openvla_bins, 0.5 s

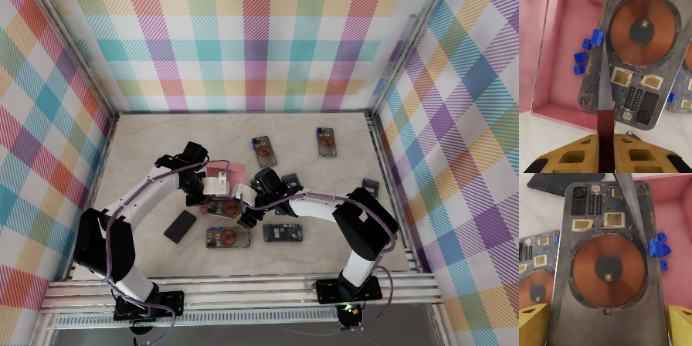R -64 124 967, -74 27 62, 17 -81 56, 72. L -176 80 937, 20 39 90, 13 90 -42, 9. Camera 965, 2 -52 -86

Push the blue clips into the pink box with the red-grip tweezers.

128 128 128 128 128 128 152 131 117 134 128 128 128 0
